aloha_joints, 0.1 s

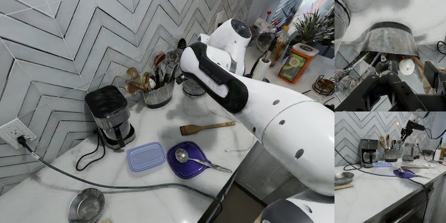R joints -3 10 -21 -93 27 132 -44, 704 -228 288, 56 6 -83, -14 99 -3, 44. Camera 245 192 782, 53 -39 -75, -60 -80 0
[-0.047, 0.173, -0.370, -1.625, 0.474, 2.299, -0.766, 0.50]

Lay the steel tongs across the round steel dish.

[-0.071, 0.310, -0.366, -1.451, 0.556, 2.350, -0.697, 0.51]
